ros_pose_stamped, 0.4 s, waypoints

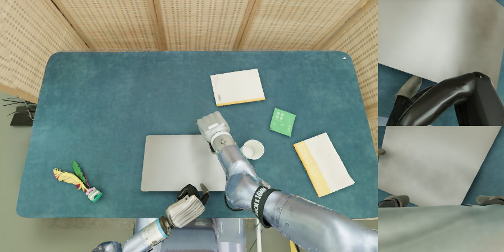R 456 -46 100, -33 9 -94, 87 41 -27, 95, tips -15 73 133, -26 160 142, -33 74 91, -46 78 77, -59 77 63. L 284 6 61, 38 -16 -91, 39 -86 32, 60, tips 7 95 118, 20 145 134, 34 86 85, 42 90 62, 55 91 47. Camera 344 14 721, 25 1 -97, 2 -100 -1
right_pose: {position: {x: 0.4555, y: -0.0458, z: 0.0999}, orientation: {x: -0.539, y: -0.824, z: 0.054, w: 0.165}}
right_gripper: {position: 0.0948}
right_thumb: {thumb_x: -0.0146, thumb_y: 0.0732, thumb_z: 0.1325}
right_index: {index_x: -0.0259, index_y: 0.1596, index_z: 0.1419}
right_middle: {middle_x: -0.0333, middle_y: 0.0737, middle_z: 0.0909}
right_ring: {ring_x: -0.0460, ring_y: 0.0784, ring_z: 0.0771}
right_little: {little_x: -0.0586, little_y: 0.0773, little_z: 0.0630}
left_pose: {position: {x: 0.2841, y: 0.0064, z: 0.0606}, orientation: {x: 0.951, y: 0.229, z: 0.167, w: 0.126}}
left_gripper: {position: 0.0596}
left_thumb: {thumb_x: 0.0073, thumb_y: 0.0951, thumb_z: 0.1176}
left_index: {index_x: 0.0202, index_y: 0.1450, index_z: 0.1336}
left_middle: {middle_x: 0.0336, middle_y: 0.0860, middle_z: 0.0852}
left_ring: {ring_x: 0.0416, ring_y: 0.0903, ring_z: 0.0616}
left_little: {little_x: 0.0545, little_y: 0.0908, little_z: 0.0474}

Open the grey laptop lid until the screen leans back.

right_pose: {position: {x: 0.4282, y: -0.1564, z: 0.1299}, orientation: {x: -0.554, y: -0.829, z: 0.018, w: 0.075}}
right_gripper: {position: 0.0961}
right_thumb: {thumb_x: -0.0145, thumb_y: 0.0735, thumb_z: 0.1324}
right_index: {index_x: -0.0260, index_y: 0.1592, index_z: 0.1420}
left_pose: {position: {x: 0.3141, y: 0.0071, z: 0.1206}, orientation: {x: 0.940, y: 0.252, z: 0.167, w: 0.159}}
left_gripper: {position: 0.0568}
left_thumb: {thumb_x: 0.0074, thumb_y: 0.0941, thumb_z: 0.1185}
left_index: {index_x: 0.0201, index_y: 0.1454, index_z: 0.1336}
